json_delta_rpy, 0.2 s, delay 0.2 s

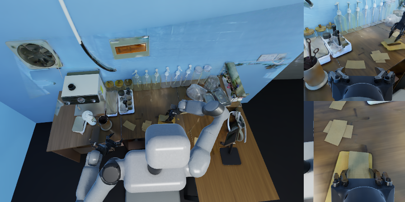R 500 -147 49, 4 41 -91, 100 -10 0, 61. L 299 269 184, 71 -41 -57, -50 -87 0, 89. Camera -109 28 1485, 49 -3 -87, -4 -100 1

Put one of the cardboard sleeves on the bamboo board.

{"right": {"position": {"x": -1.5, "y": -3.9, "z": -3.4}, "rotation": {"roll": -0.1, "pitch": 0.1, "yaw": 0.1}, "grip": 0.57}}
